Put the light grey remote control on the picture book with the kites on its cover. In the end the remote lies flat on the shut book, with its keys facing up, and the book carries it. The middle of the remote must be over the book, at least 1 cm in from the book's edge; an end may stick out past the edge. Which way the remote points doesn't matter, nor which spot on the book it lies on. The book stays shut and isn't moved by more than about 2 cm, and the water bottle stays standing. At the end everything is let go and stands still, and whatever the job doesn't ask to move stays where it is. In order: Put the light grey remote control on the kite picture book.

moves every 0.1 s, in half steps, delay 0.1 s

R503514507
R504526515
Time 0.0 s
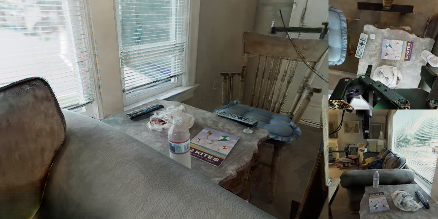C523 R576486437502600501448502415088e677403374

R507562535500504500500
R512590552500506500500
R518624574500510500500
R524644588502510501500
R525656593503512500500
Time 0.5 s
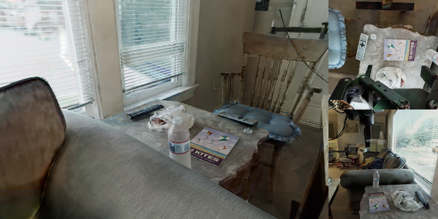C523 R577500443501600500444501417088e672402377

R526660595501512498500
R525660593501514498500
R523660595501514498500
R524660598501514498500
R524660598501514498500
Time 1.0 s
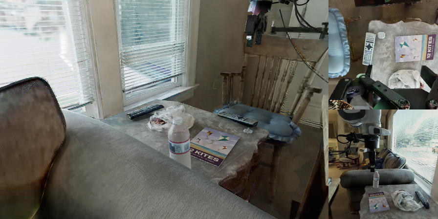C523 R582529458500600500435500424088e656400390

R522664594501514498500
R517666593498516499500
R509670587498516499500
R507674583498514499500
R504674574500512500500
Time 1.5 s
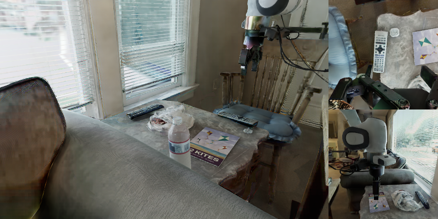C523 R587558472500600500428500431088e635406411

R500674562499510502500
R495654545499508502500
R492634536
R488598528
R487570522
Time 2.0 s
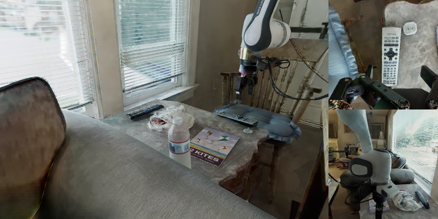C523 R589586479502600499424501435088e619423431

R487538518
R490516515
R491504513
R492498511
R495498511
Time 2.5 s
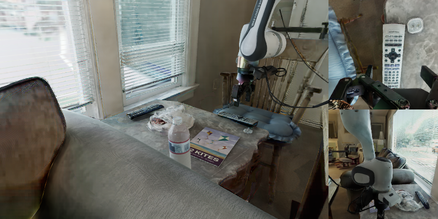C523 R588593481502600499423501436088e615429435

R496498509
R497500508
R499500504
hold
hold
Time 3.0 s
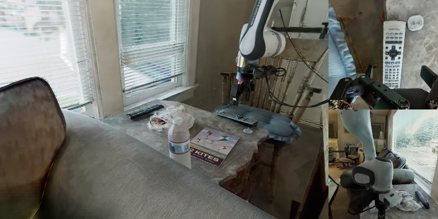C523 R588593482500600500423500436088e616429436

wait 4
R500512500
R500526500
R500556500
R499584502
R499596502
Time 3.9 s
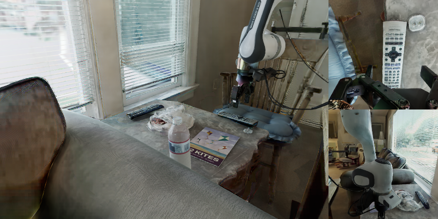C523 R588596481500600500424500436088e615432438

R498600503
R497580505
R494560508
R494532508
R494514508
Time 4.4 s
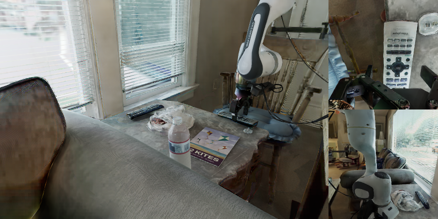C523 R588611481501600500423500436088e611444444

R495502507
R497498505
R499498502500498500460
R500498500500498500460
R500498500500498500460
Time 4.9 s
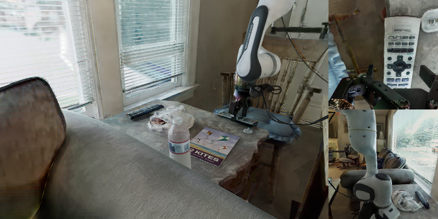C523 R588612482500600500424500436080e610446445

R500498500500500500460
R500498500500500500460
R500498500500500500460
R500498500500500500460
R500498500500500500460
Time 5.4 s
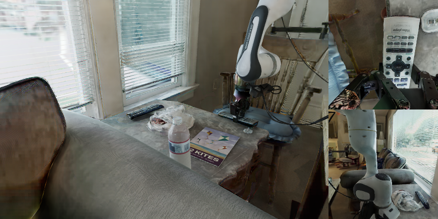C523 R588612482500600500424500435051e610446445

R500498500500500500460
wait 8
R502484501
R503470502
R504434501
R506400495
R490380456
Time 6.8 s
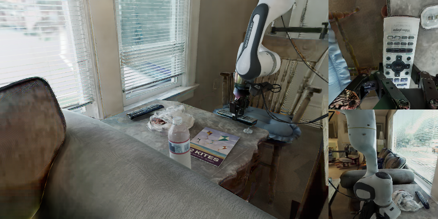C523 R587609483499600501424500435051e611443444

R475368421
R450398377
R433430349496502495490
R424462334496504495490
R425482336499504494490
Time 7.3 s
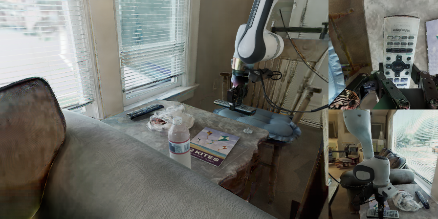C523 R577593469498600500425499434051e611429431

R425492346499506494490
R424494355501506496490
R428506370502506497490
R431516383504506498490
R451540414504506498490
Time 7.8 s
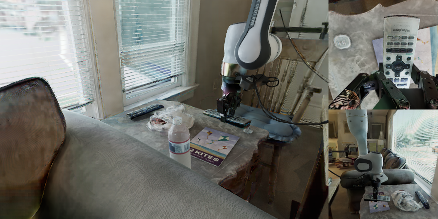C523 R560592439499600498425498434051e601428415

R466562441504506498490
R480566476504506498490
R488566496503506500490
R489548505503506500490
R489530505503506500490
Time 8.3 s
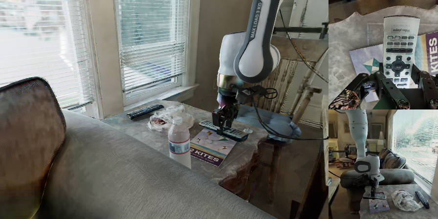C523 R555600429500600499425500434051e594433409

R490516503
R492508501
R494506501
R496506499
R496506499
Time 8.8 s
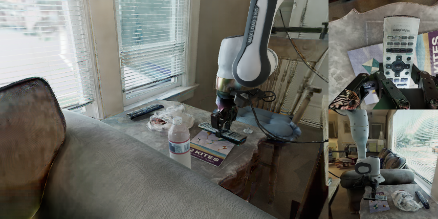C523 R554602429500600499424500435051e592435409

R497506498
R498506499
hold
R502502504
R501498506
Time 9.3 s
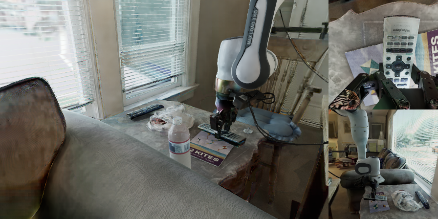C523 R554603429500600500423500436051e591436409

R502498504
hold
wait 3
R501508498
R501520498
R501532498
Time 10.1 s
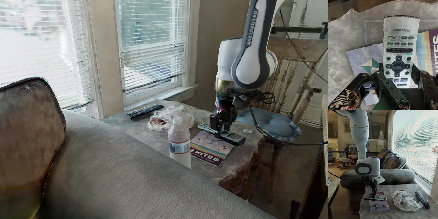C523 R554603430500600500423500436051e591437409

R498544499
R497546498
R494546498
R494536498
R492526497
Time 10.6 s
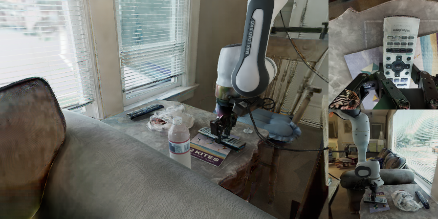C523 R555609430501600501423502436051e588441409

R492516497
R494510498
R494506498
R495504497
R497504498
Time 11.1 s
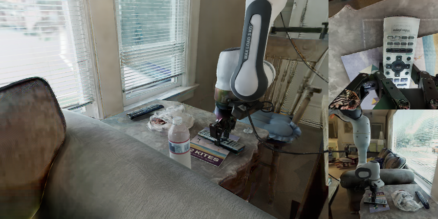C523 R554611430501600501424502436051e587444410

R497504498
R497504498
hold
hold
R500502500499498502537
R500500500500498500537
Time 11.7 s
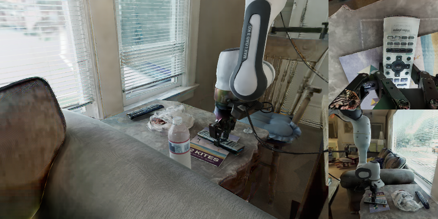C523 R554611429500600500423500437051e587444411

R502490501500498500537
R503480500500498500529
R503450500500498500521
R503420500500498500512
R507388497
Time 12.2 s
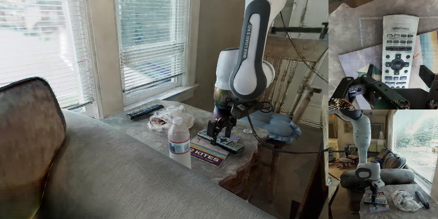C523 R553610430499600500423499436086e588442411

R516364494
R521374491497498493500
R526392487497498493500
R527428482497498493500
R529456484499498494500
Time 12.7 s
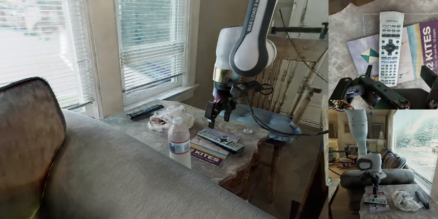C523 R550593431497600500423498436087e596430407

R529476486500498493500
R525486488500500493500
R521486491500500493500
R519486491
R514486490
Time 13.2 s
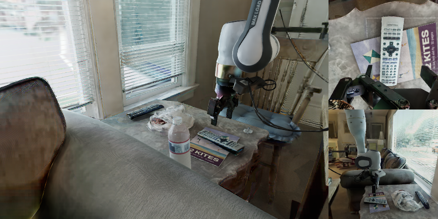C523 R552591430499600500424499435087e598426405

R510486493
R505490496
R503496500
hold
hold
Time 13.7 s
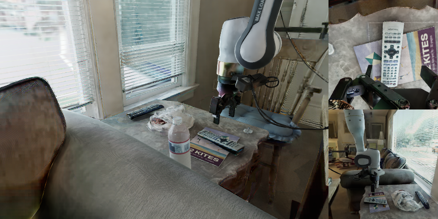C523 R554588429501600500423500436087e599424403

R499504502
R497504500
R497504500
R497504500
R497504500
R497504500
R497504500
R497504500
R497504500
R497504500
R497504500
R497504500
R496502502
R496502502
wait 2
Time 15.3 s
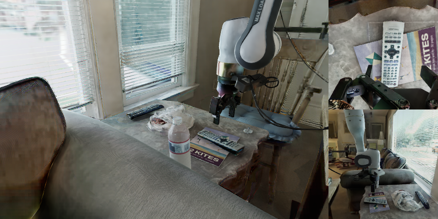C523 R554589429501600500423501436087e599425404

hold
hold
hold
hold
hold
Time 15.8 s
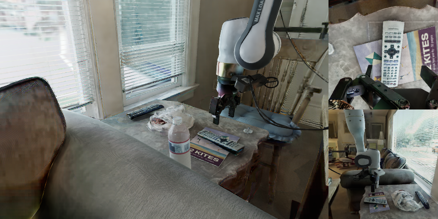C523 R554589429501600500423501436087e599425404

done
